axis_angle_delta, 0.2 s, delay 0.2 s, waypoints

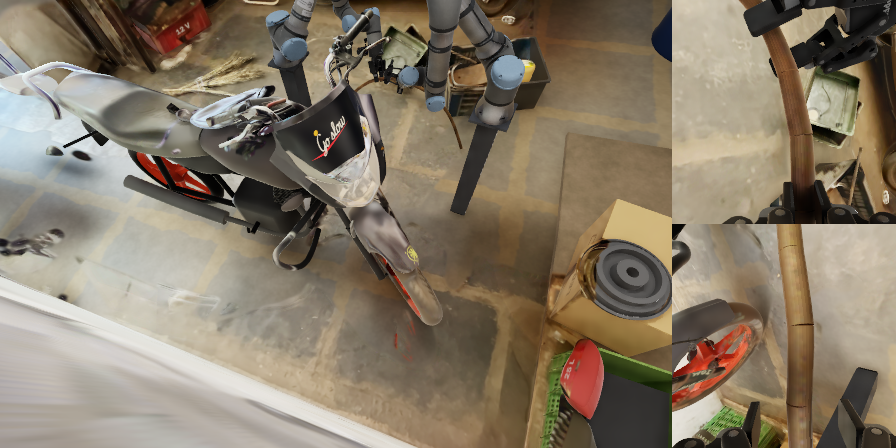R -121 -67 709, 54 37 -75, -83 13 -54, 56. L -129 52 734, -63 -36 -69, -73 -1 68, 16. Camera 1258 592 2006, -37 -32 -88, -47 88 -12

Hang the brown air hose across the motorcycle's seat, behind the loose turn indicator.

right position: 0.0 0.0 0.0; rotation: -0.06 0.99 -0.15 0.2; gripper: 1.7
left position: 0.0 0.0 0.0; rotation: -0.81 0.58 0.06 0.3; gripper: 0.0
